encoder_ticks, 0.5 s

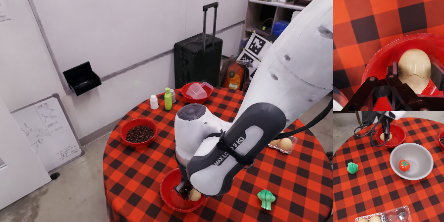R joints 22 46 -4 -113 4 156 14, 558 179 50, -2 -2 -100, -2 100 -2, 45. Camera 292 494 718, 59 -51 -62, -68 -73 -5
2301,2566,1997,767,2097,3828,2205,45

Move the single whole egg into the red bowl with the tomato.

2294,2600,2008,787,2105,3859,2204,11
